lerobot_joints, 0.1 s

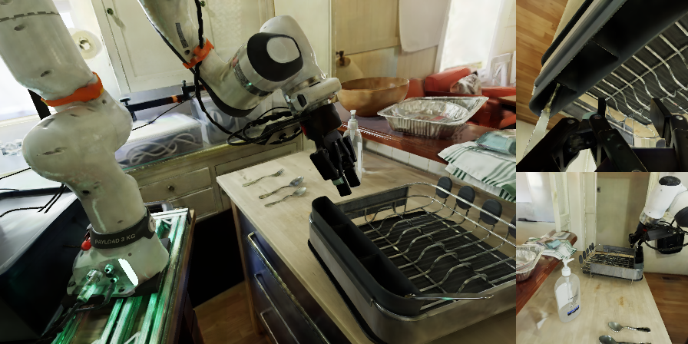R joints -4 -10 -1 -149 -50 150 79, 487 -80 225, 27 -39 -88, 69 72 -11, 48. Camera 284 -546 509, 5 90 -43, 99 -11 -11
{"j1.pos": -3.9, "j2.pos": -9.5, "j3.pos": -0.5, "j4.pos": -149.0, "j5.pos": -50.3, "j6.pos": 150.3, "j7.pos": 79.5, "grip.pos": 54}

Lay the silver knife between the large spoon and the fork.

{"j1.pos": -8.2, "j2.pos": -7.8, "j3.pos": -2.7, "j4.pos": -148.7, "j5.pos": -56.8, "j6.pos": 153.1, "j7.pos": 85.2, "grip.pos": 54}
